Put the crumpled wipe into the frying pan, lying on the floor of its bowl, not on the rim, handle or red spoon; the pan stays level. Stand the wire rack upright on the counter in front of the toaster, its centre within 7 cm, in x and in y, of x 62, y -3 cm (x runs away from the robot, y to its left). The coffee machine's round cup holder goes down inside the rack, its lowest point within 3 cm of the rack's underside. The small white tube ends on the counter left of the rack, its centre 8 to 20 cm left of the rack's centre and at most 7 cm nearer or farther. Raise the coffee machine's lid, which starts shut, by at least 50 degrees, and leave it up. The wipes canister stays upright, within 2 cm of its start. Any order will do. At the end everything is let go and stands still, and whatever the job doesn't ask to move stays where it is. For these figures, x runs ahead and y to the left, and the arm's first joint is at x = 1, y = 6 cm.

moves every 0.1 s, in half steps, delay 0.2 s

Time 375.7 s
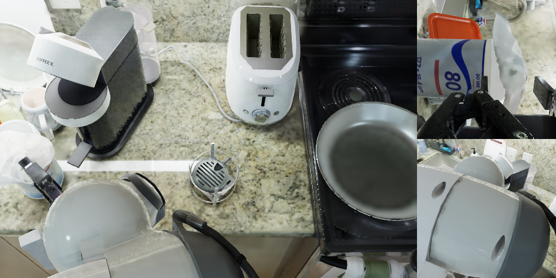C560 R407708356429510569493400507058e482597263

R490504498499502499460
R493502498499500499460
R497500500500500500465
R501500501500500500475
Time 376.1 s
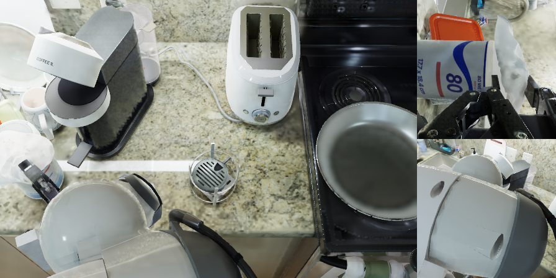C560 R406709356429511570492401508024e482597263

R503502500500502500485
R507508496499502499492
R507512493499502499492
R507512493499500499492
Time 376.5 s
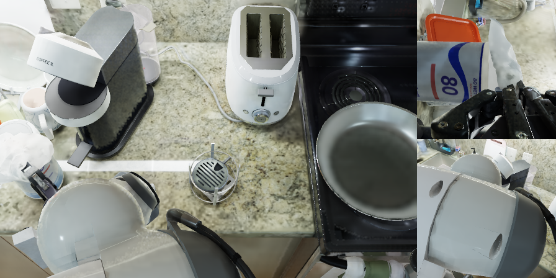C560 R405707357429510570493400507007e482597263

R507512493
R507512493
R507512493
R507512493
R510494491
R513478488
R518454476
R523430463
R522424459
